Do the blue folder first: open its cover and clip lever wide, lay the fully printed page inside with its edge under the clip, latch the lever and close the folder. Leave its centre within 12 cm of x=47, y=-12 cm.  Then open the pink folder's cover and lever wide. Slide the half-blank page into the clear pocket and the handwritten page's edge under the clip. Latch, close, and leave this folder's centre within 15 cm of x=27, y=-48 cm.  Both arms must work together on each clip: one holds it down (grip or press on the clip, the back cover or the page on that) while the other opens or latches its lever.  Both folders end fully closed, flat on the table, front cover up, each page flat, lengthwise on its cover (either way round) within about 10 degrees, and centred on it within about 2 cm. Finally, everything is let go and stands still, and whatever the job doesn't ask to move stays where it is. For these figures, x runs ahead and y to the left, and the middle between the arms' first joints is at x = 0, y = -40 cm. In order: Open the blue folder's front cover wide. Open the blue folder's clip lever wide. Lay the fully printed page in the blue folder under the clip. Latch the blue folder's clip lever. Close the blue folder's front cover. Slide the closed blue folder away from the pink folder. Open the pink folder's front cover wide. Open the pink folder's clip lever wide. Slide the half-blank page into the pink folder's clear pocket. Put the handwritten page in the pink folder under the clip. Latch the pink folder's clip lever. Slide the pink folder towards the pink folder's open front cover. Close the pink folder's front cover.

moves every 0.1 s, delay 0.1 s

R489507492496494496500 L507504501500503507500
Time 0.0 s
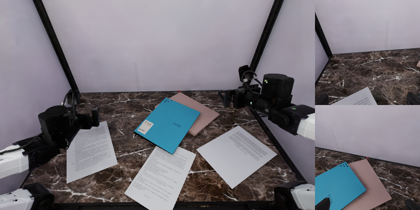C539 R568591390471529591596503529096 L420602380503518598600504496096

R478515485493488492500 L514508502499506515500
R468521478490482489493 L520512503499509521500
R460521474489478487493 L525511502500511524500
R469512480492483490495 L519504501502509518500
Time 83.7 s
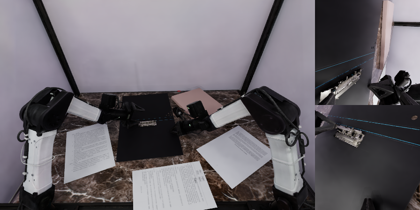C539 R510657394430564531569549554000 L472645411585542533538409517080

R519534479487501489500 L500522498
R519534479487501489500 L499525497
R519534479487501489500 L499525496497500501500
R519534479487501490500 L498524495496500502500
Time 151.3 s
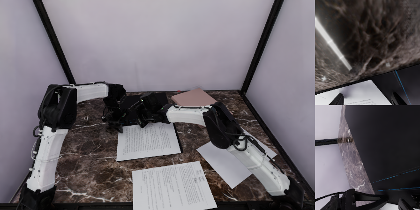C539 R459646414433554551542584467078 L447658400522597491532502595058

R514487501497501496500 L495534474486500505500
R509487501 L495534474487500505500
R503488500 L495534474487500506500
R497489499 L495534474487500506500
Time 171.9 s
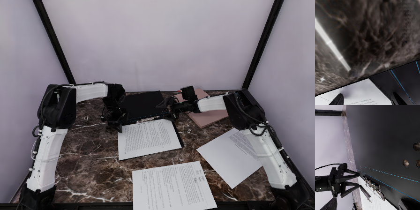C539 R495649421410541516540591491078 L446658401522597492531501595059

R500499502 L500533471486501504500
R501499502 L500533471486501504500
L500533471486501504500
L500533471486501504500
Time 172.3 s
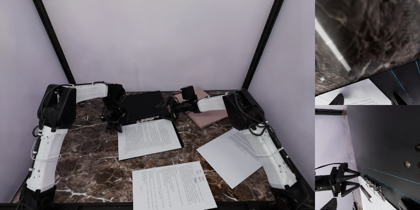C539 R495649422410540515539592491078 L446658401522597492531501595059

L500533471486501504500
L500533471486501504500
L500533471486501504500
L500533471486501504500
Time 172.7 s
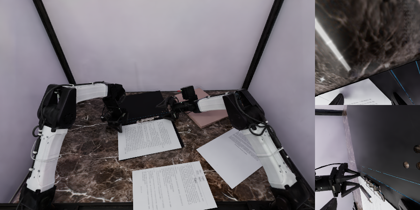C539 R495649422410540515539592491078 L446658401522597492531501595059

R496499499 L500533471486501504500
R493499498 L500533471486501504500
R490499497 L500534471486501504500
R489500496 L500534470486501504500
R487501496 L500534471486501504500
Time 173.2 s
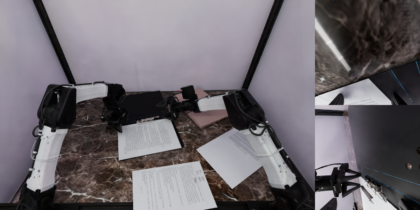C539 R495648422410540516539592492078 L446658401522597492531501595059

R485503495 L500533471486501504500
R482503494 L500534471486501504500
R482504493 L500533471486501504500
R483504494 L500533471486501504500
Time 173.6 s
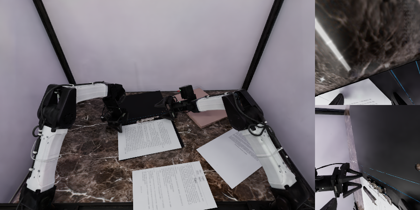C539 R493648422409539515539592492078 L446658401522597492531501595059

R483504495 L500533471486501504500
R486503497 L500534471486501504500
R490503498 L500533471486501504500
R492500498 L500533471486501504500
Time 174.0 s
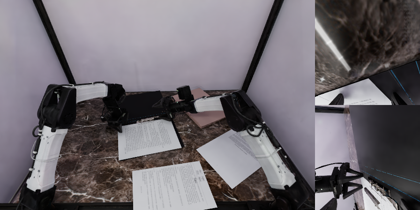C539 R490648421409540515539592492078 L446658401522597492531501595059

R493497498 L500533470486501504500
R492494498 L500534471486501504500
R491491498 L500533471486501504500
R491488498 L500533471486501504500
R490484498 L500533471486501504500
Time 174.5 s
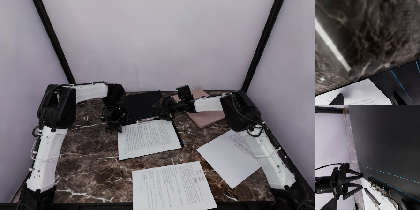C539 R489648421410540515539591491078 L446658401522597492531501595059

R488482497501502500500 L500533471486501504500
R486479497501503500500 L500534471486501504500
R485477497501503500500 L500533470486501504500
R484473497502503500500 L500533471486501504500
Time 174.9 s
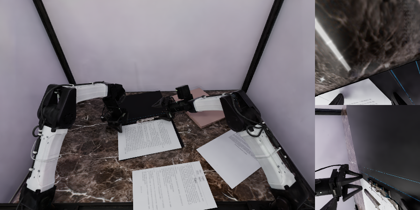C539 R489648421411542516541591489078 L446658401522597492531501595059

R485473497502502500500 L500533471486501504500
R486472496503501501500 L500533471486501504500
R486472496504501502500 L500533471486501504500
R486472496504500503500 L500533471486501504500
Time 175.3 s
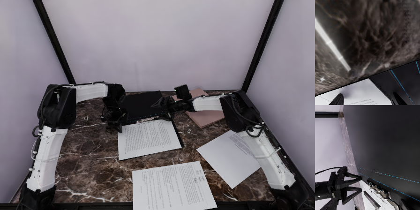C539 R489648421412545517543589486078 L446658401522597492531501595059

R487472496504500503500 L500533471486501504500
R487472496504500503500 L500534470486501504500
R487472496505500503500 L500533471486501504500
R488472496505499503500 L500534471486501504500
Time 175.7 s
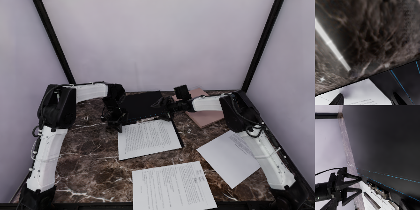C539 R488649421413545518543589485078 L446658401522597492531501595059

R491473497504498504500 L500533471486501504500
R495479499504499503500 L500533471486501504500
R499488501502499502500 L500533470486501504500
R501495502 L500533471486501504500
